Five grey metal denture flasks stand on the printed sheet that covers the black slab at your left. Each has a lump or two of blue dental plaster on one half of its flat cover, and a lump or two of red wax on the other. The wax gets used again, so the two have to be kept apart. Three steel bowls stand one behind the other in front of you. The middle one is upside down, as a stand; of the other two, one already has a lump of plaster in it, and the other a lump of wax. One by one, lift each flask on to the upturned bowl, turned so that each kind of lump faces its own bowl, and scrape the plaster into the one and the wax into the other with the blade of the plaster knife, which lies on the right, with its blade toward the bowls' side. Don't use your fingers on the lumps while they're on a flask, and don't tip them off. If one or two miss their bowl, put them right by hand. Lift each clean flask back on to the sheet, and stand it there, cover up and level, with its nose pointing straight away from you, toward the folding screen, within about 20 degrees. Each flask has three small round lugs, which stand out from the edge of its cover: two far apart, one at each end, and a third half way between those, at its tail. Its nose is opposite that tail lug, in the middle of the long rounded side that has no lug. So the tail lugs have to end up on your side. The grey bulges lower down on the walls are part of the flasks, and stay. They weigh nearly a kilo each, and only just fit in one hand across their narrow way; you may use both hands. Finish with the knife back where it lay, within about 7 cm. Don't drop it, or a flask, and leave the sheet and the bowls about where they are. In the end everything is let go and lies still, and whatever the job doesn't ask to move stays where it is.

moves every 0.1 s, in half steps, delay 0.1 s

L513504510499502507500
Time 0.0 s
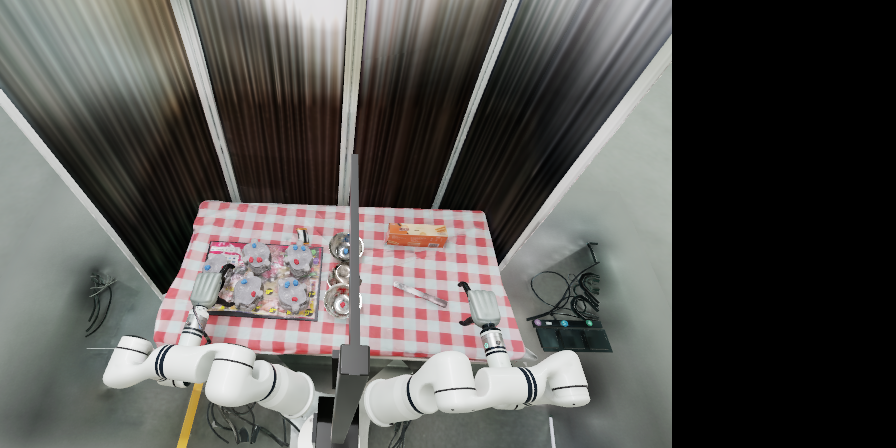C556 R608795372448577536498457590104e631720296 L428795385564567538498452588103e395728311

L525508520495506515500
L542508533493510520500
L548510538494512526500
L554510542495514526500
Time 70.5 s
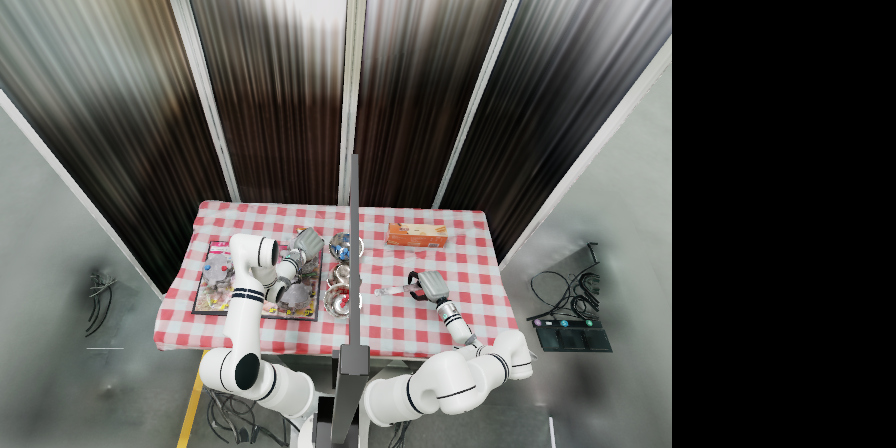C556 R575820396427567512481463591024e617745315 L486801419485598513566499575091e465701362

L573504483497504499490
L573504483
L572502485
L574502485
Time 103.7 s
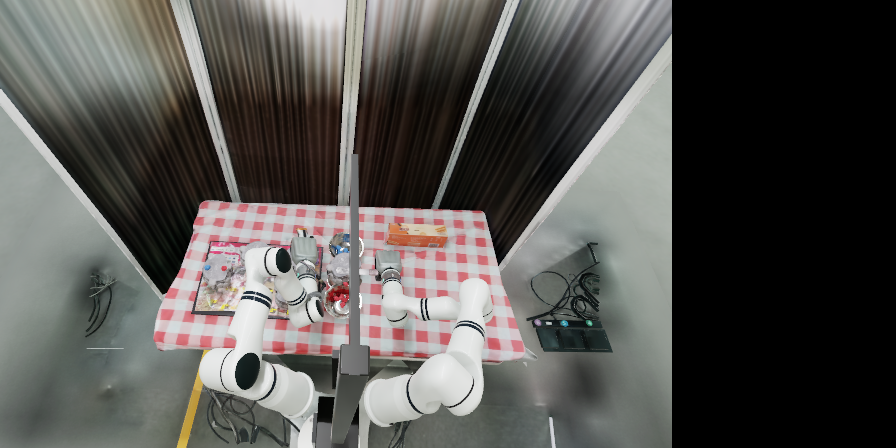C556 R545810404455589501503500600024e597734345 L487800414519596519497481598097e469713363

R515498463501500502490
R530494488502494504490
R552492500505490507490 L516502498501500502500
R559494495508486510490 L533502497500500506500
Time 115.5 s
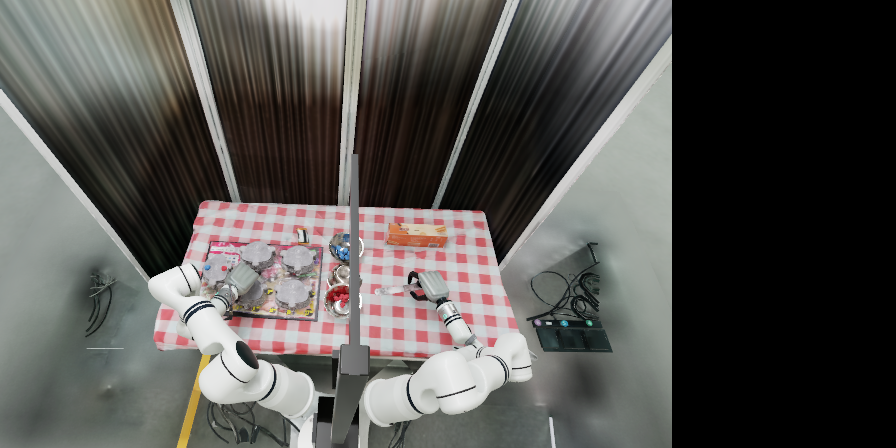C556 R575820396426567512481463591024e617746314 L434819394501600499551501586097e417715351

L490442508501490497500
L483452511501476493500
L482470514501468491500
L483482516500464489500
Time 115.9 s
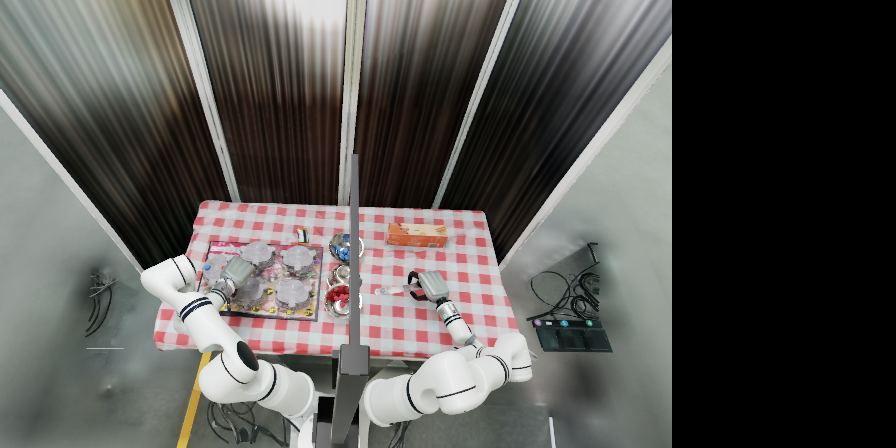C556 R575820396426567512481463591024e617746314 L431809395504600499541499591097e417706351

L483490516502464488500
L482494514502464488500
L482496514504464488500
L481498512504462488500
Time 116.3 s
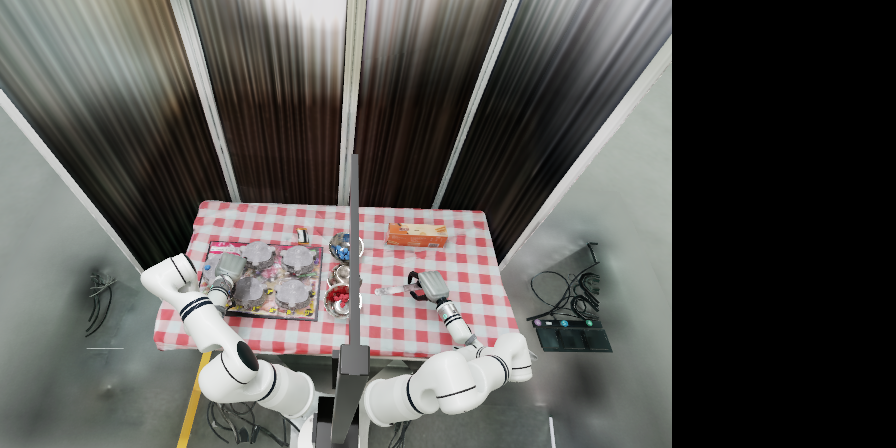C556 R575820396426567512481463591024e617746314 L428807397511599501519497598097e417705351

L481500512504462490500
L483500511504464490500
L484498513506464489500
L482498514506462489500
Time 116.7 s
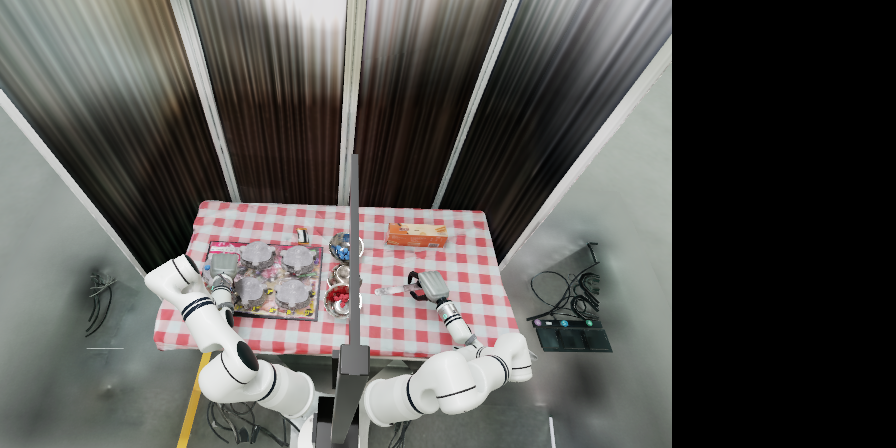C556 R575820396426567512481463591024e617746314 L424807400518598508488494599097e418709352

L482498514507464491500
L483496516509464490500
L483498516510464492500
L483498516510464492500
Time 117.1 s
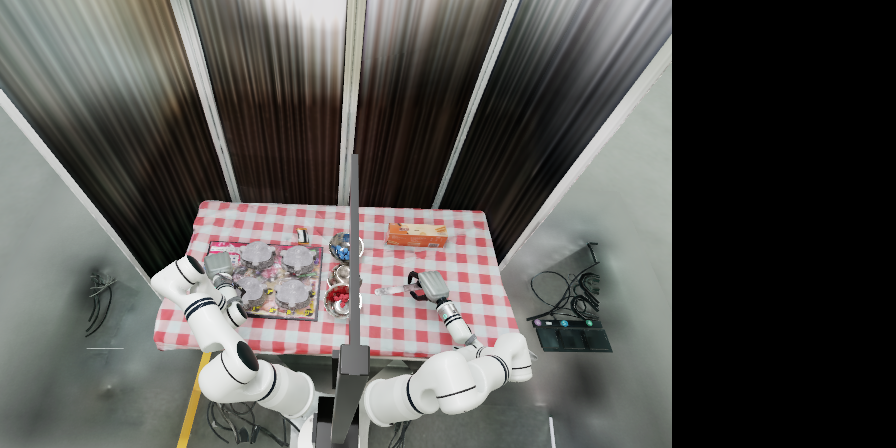C556 R575820396426567512481463591024e617746314 L420807402522596518462491592097e419712353

L483498516510464492500
L480498515510462494500
L482500514510462494500
L484502513510464494500
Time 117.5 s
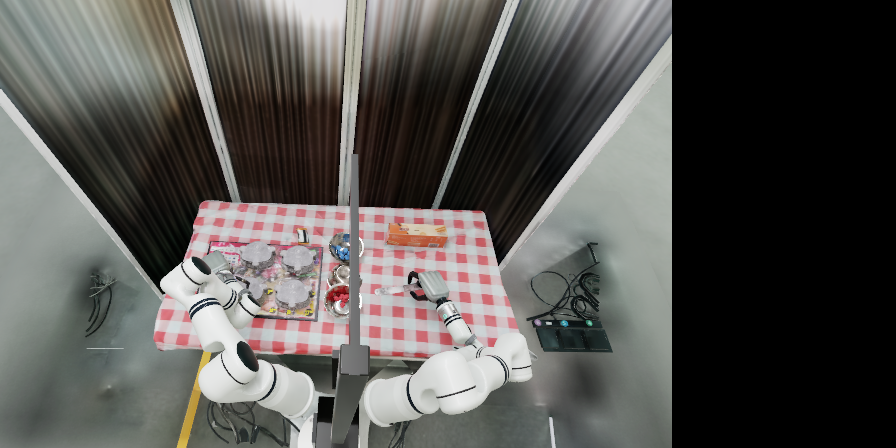C556 R575820396426567512481463591024e617746314 L416808405520593530438488578097e422717355

L483502516511464495500
L480502515512462497500
L482502514514462496500
L482504514512464497500e522538502
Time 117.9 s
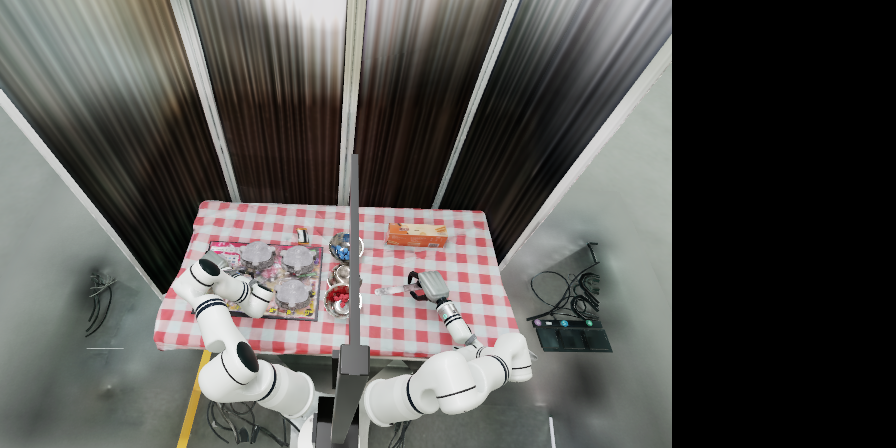C556 R575820396426567512481463591024e617746314 L412808408514590542420485557097e427723356

L484506513510466498500
L484506509511470500500
L490506506509478501500
L490506506506480500500
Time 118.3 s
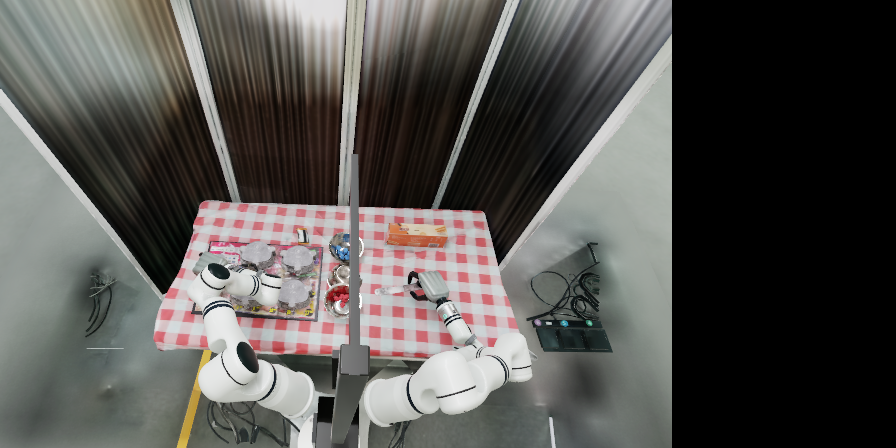C556 R575820396426567512481463591024e617746314 L408810410504586551409483537097e432729357

L490504506506480500500
L490504508507480501500
L492506508507482501500
L497504503504492500500
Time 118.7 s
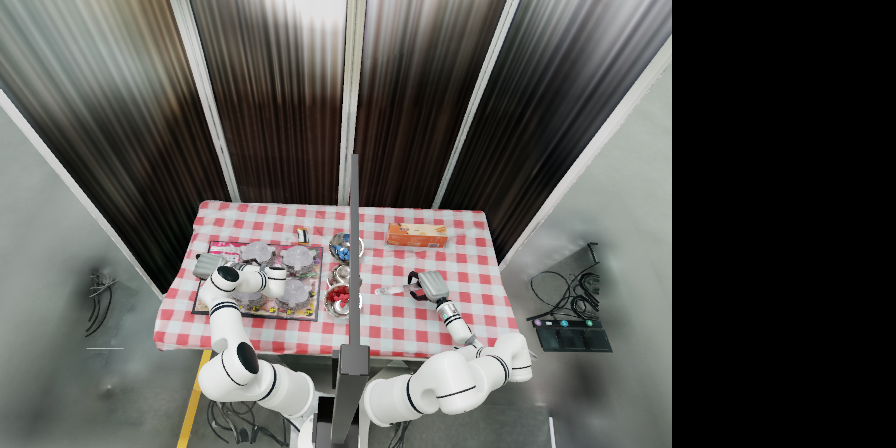C556 R575820396426567512481463591024e617746314 L406811411497584554405481524097e436733357

hold
hold
L498498501
L498498501
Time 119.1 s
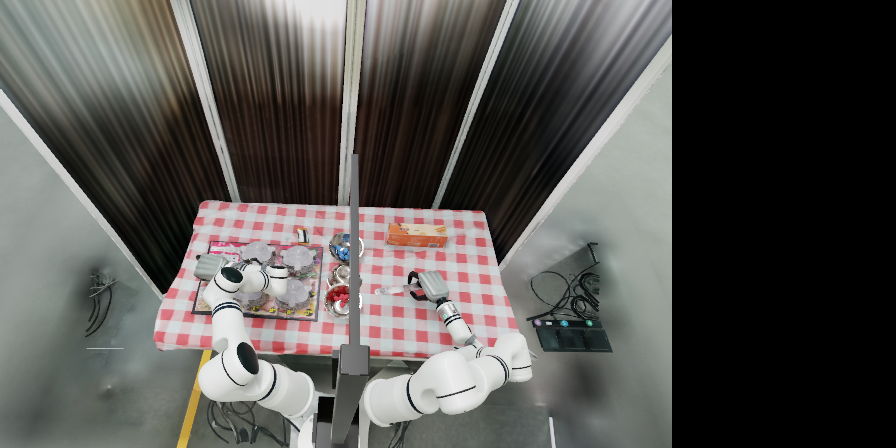C556 R575820396426567512481463591024e617746314 L406811412495583555404481521097e438735357

L498498501
hold
L498510501
L498524501
L502536499
L502538499
L496528500497500497500
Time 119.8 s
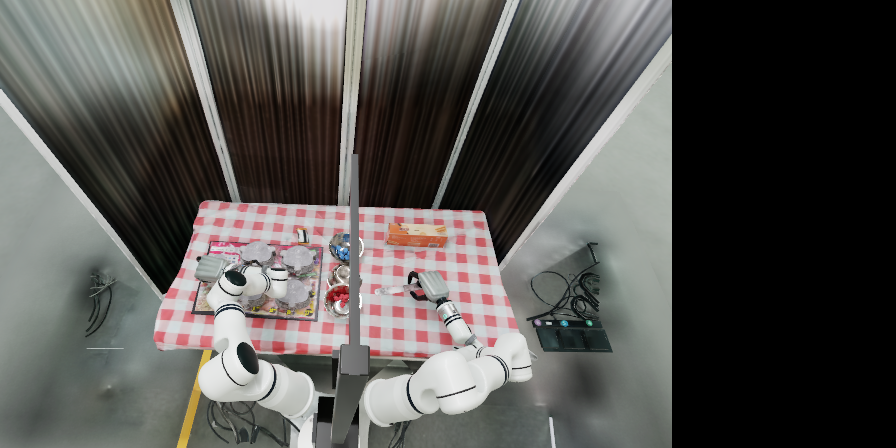C556 R575820396426567512481463591024e617746314 L406816412495583556404480520097e440738356

L487520501
L486516502497500488500
L490518502495500478500
L496516502496498474500
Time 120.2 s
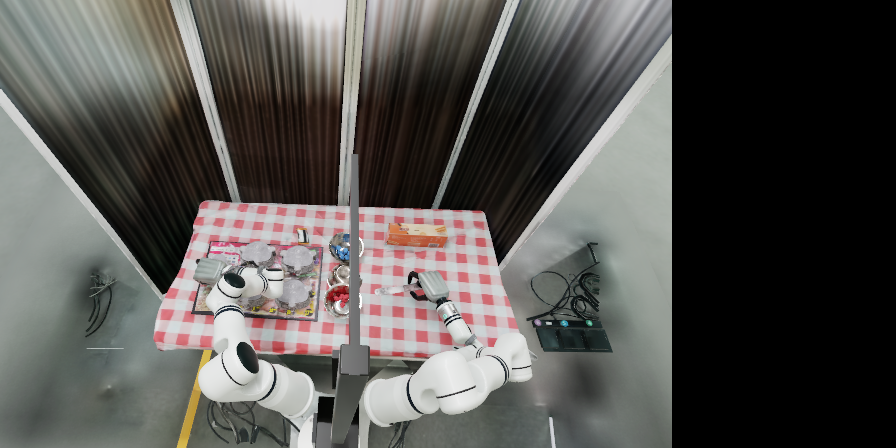C556 R575820396426567512481463591024e617746314 L404820412500584554403487521097e438739355

L503516501496498476500
L504510498496500486500
hold
L504502498499500498468
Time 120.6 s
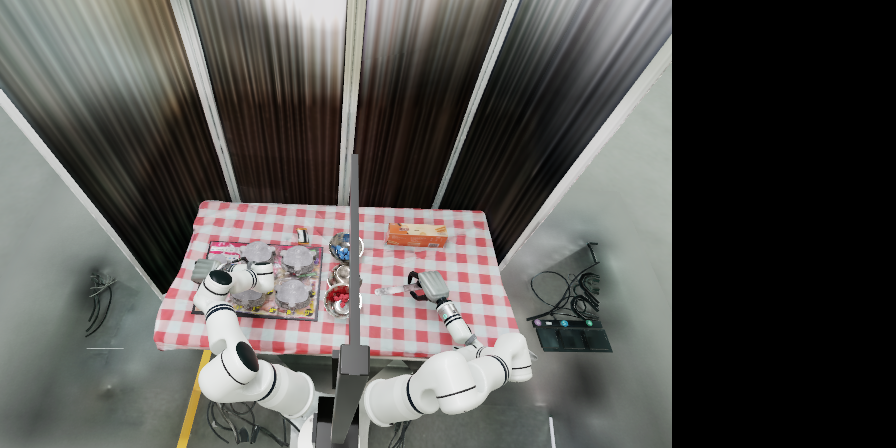C556 R575820396426567512481463591024e617746314 L403822412510585552402499520097e432735355

L504502498499500498468
L502502499499500498480
L502502499500500500480
L502502499500500500480
L502498499
L502494499
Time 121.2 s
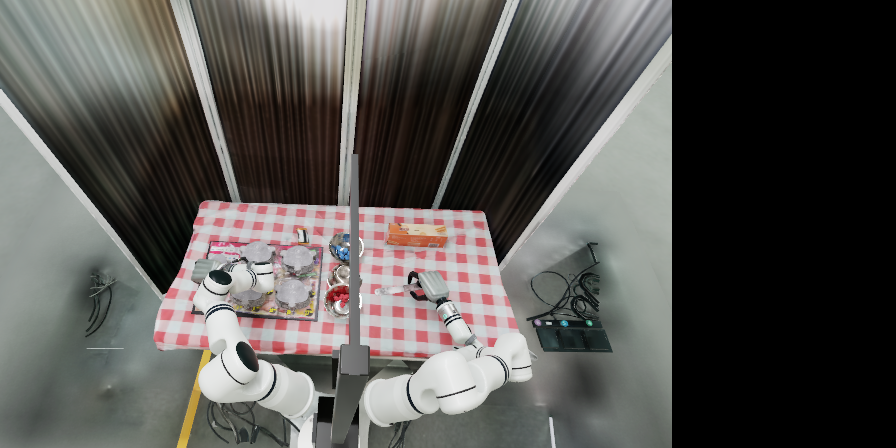C556 R575820396426567512481463591024e617746314 L404822412510585552402500520093e432735355

L502478499
L498464501
L492466506
L484474509504498505490
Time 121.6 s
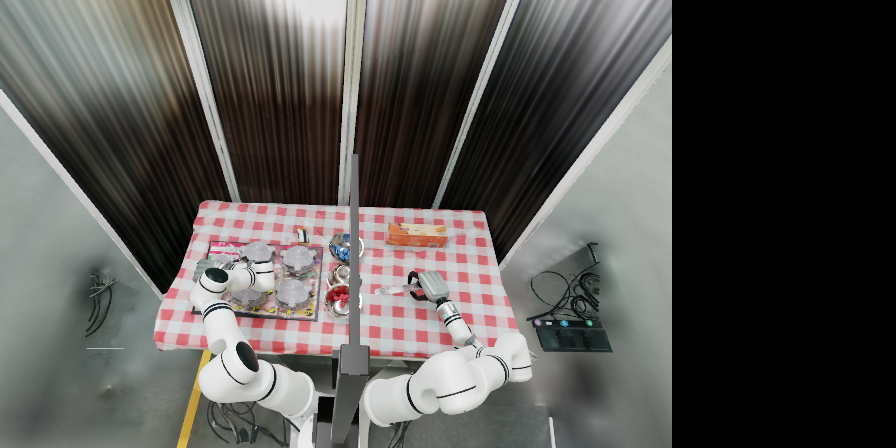C556 R575820396426567512481463591024e617746314 L406820411513585551402503521093e430732355

L488484507
L490486508
L489486509
L489486509
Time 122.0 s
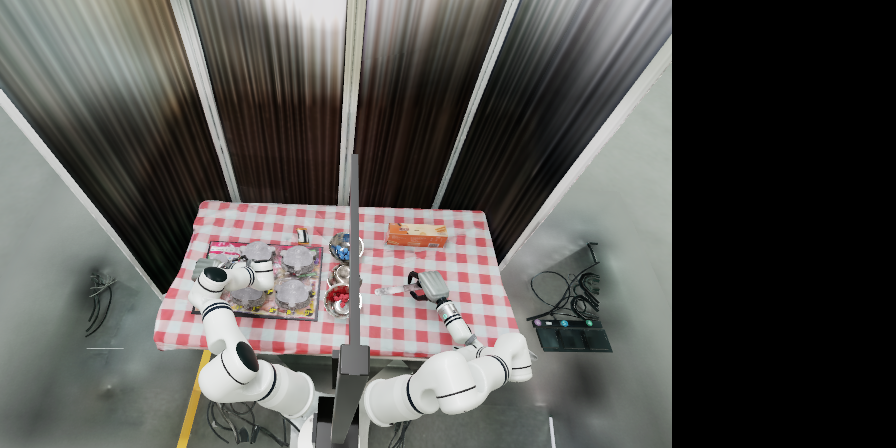C556 R575820396426567512481463591024e617746314 L405820411513585551402503520093e430731355

L492486508
L493490505
L497496503
hold
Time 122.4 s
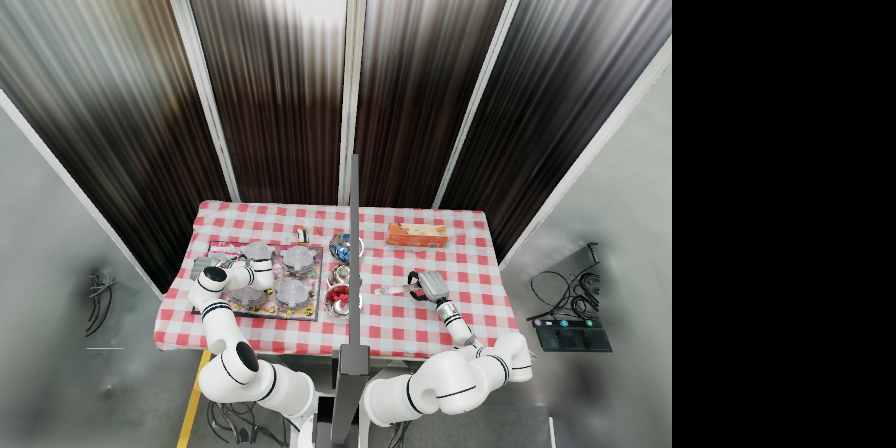C556 R575820396426567512481463591024e617746314 L404818412511585552402501520093e430731355

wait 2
L502484499
L500468500
L500446500501502502490
L502434499
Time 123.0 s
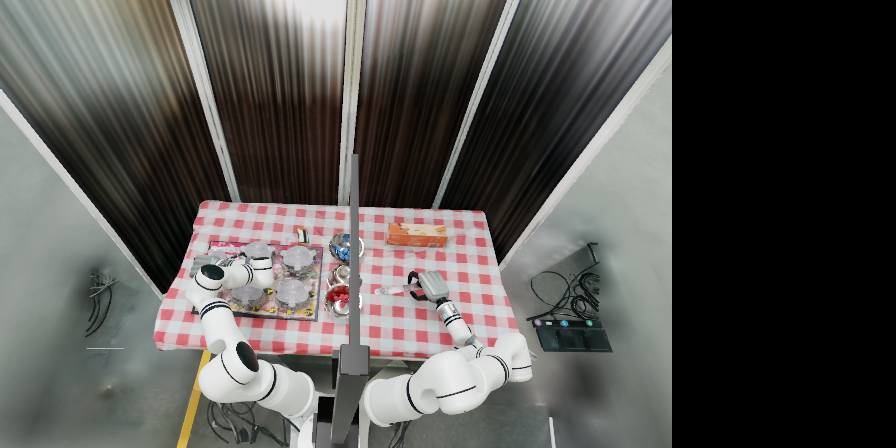C556 R575820396426567512481463591024e617746314 L405814412512585552402501521093e428728356

L522440502500508500490
L539450501500516500490
L558472500499522498490
L565486499500524500490
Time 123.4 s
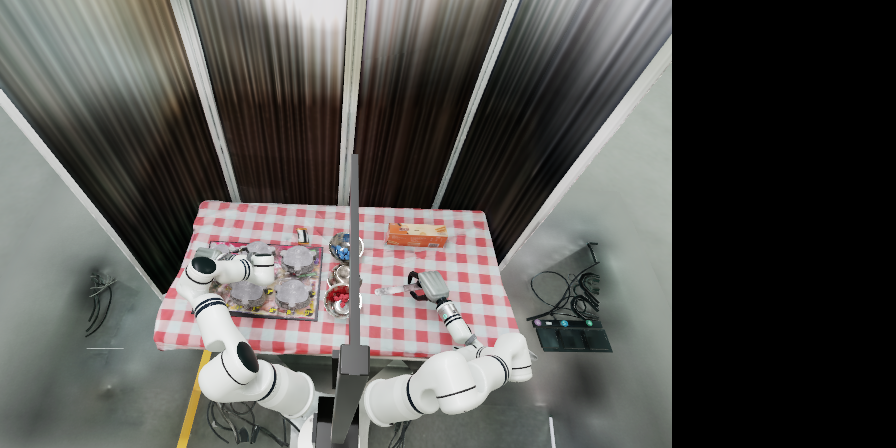C556 R575820396426567512481463591024e617746314 L410803412516585551404501529093e426719356

L567496500500526500490
L566500498498528501490
L566500498498528501490
L569500500501526502490
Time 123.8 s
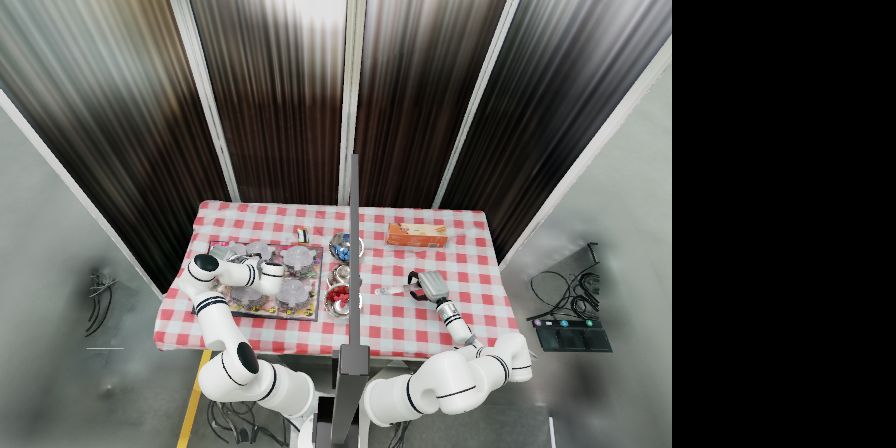C556 R575820396426567512481463591024e617746314 L422802412524585547410501544093e427718357

L569500500501526502490
L570502497500526500490
L568500498500526500490e510510504
L568500498498526501490e510510504
